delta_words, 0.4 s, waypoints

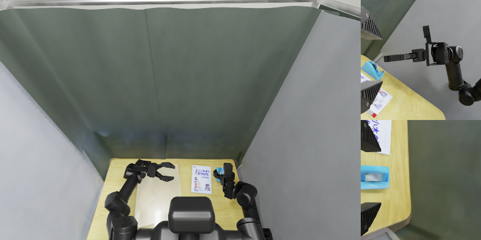R 285 1071 513, 5 68 73, 100 0 -6, 84. L -56 998 471, 99 6 -12, -12 79 -60, 70. Camera 1174, -1 72 69, 100 1 0

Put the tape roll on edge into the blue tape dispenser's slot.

done
